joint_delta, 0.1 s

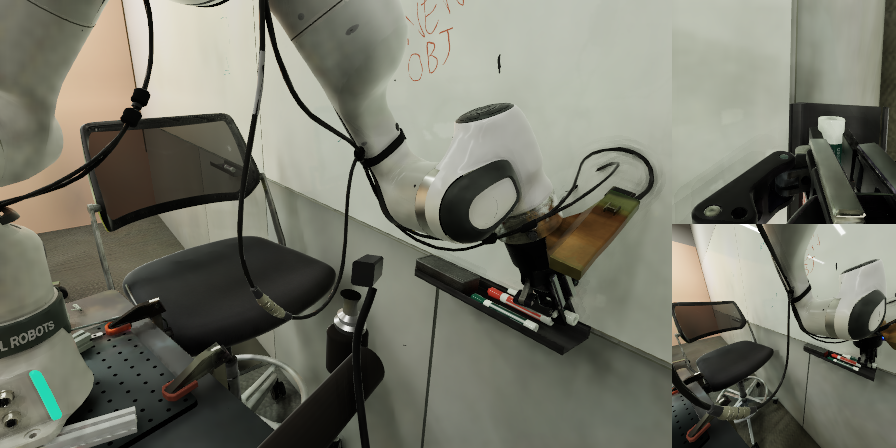R joints -46 40 8 -105 -22 174 -96, 610 -455 56, 40 -29 -87, -88 16 -45, 18. Camera -7 -585 395, 66 67 -35, 71 -70 0

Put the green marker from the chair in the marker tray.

R500502501502500500500482
